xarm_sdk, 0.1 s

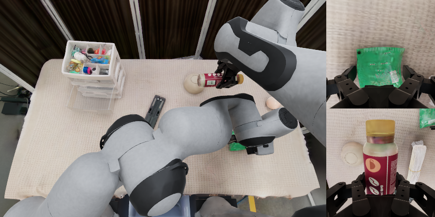R 502 -256 250, -1 21 -98, -100 -3 0, 48. L 303 -383 16, -1 9 -100, -8 99 9, 85. Camera 144 -36 845, 37 0 -93, -2 -100 -1
right.set_servo_cartesian([501.5, -255.8, 249.6, 179.8, 12.3, -88.1])
right.set_gripper_position(477)
left.set_servo_cartesian([303.4, -383.3, 16.5, 175.0, -0.2, -175.3])
left.set_gripper_position(845)

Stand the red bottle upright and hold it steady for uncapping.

right.set_servo_cartesian([501.7, -255.8, 249.5, 179.8, 12.3, -88.1])
right.set_gripper_position(83)
left.set_servo_cartesian([298.2, -379.7, 15.5, 174.9, -0.3, -174.8])
left.set_gripper_position(850)
